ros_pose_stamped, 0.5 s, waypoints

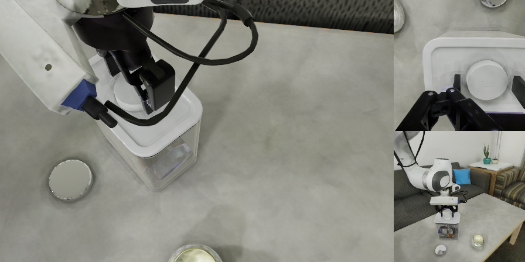R 616 64 175, 0 1 -100, -62 79 0, 67. Camera 681 -205 579, 2 45 -89, 100 -5 -1
pose: {position: {x: 0.6165, y: 0.0637, z: 0.1748}, orientation: {x: -0.326, y: 0.945, z: 0.002, w: 0.002}}
gripper: {position: 0.0675}

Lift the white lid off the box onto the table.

pose: {position: {x: 0.6157, y: 0.0637, z: 0.1647}, orientation: {x: -0.326, y: 0.945, z: -0.001, w: -0.001}}
gripper: {position: 0.0281}
